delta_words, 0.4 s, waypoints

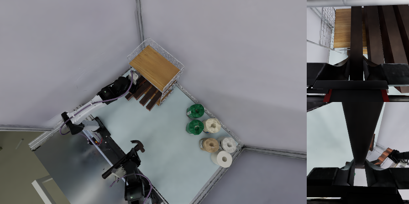R -123 879 -98, -36 74 57, -40 -67 63, 29. L -109 854 343, 59 52 61, 72 0 -70, 33. Camera 1124, 0 97 24, 100 0 0

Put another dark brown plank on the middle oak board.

R right 0 close 29 L left 4 near 3 tipaway 0 close 33
